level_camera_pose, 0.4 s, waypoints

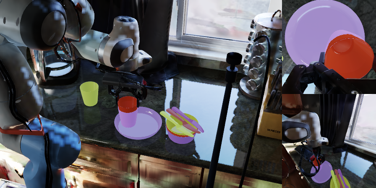R -49 789 1028, 0 100 0, -97 0 23, 77. Camera 889, 0 59 81, 100 0 0
R488697507500600500403500523077

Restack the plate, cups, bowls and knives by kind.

R488697507500600500403500524088
